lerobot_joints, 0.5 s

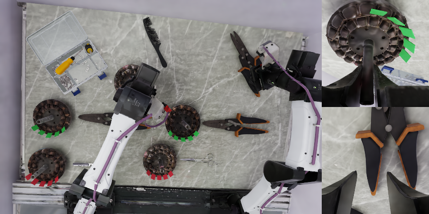R joints -5 147 140 -67 -12 -36, 530 -334 63, 29 19 -94, 54 -84 0, 46. L joints -23 141 135 -79 -3 99, 480 147 93, 11 0 -99, -84 53 -9, 16. Camera 477 96 804, -10 -8 -99, 5 -100 8
{"right_j1.pos": -4.8, "right_j2.pos": 146.6, "right_j3.pos": 139.5, "right_j4.pos": -67.1, "right_j5.pos": -12.1, "right_j6.pos": -36.0, "right_grip.pos": 53, "left_j1.pos": -23.1, "left_j2.pos": 140.7, "left_j3.pos": 134.9, "left_j4.pos": -79.0, "left_j5.pos": -2.6, "left_j6.pos": 99.1, "left_grip.pos": 18}

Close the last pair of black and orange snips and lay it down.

{"right_j1.pos": -4.8, "right_j2.pos": 146.7, "right_j3.pos": 139.5, "right_j4.pos": -67.1, "right_j5.pos": -12.1, "right_j6.pos": -36.0, "right_grip.pos": 52, "left_j1.pos": -23.7, "left_j2.pos": 141.2, "left_j3.pos": 136.1, "left_j4.pos": -79.4, "left_j5.pos": -1.0, "left_j6.pos": 100.2, "left_grip.pos": 59}
